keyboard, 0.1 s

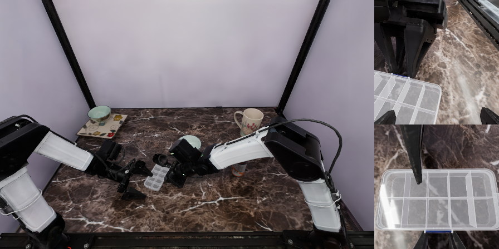R -81 634 413, -60 77 23, 37 1 93, 24. L -162 618 372, 88 46 -12, -11 -4 -99, 92. Camera 655, -1 65 76, 100 1 0

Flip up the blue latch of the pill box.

R> r1 k1 l2 x6
